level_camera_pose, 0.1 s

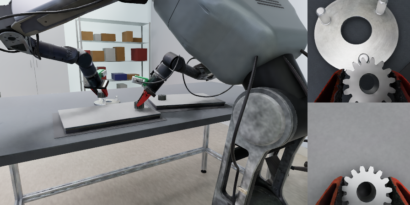R -60 201 836, -63 77 -7, -10 1 99, 42. L -254 192 976, 16 77 62, 97 0 -25, 42. Camera 254, 0 23 97, 100 0 0
R485550459437577493490501599042 L436548494516577562597500475042

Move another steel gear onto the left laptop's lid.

R485551459436577493490501599028 L437549496516577562597500474028
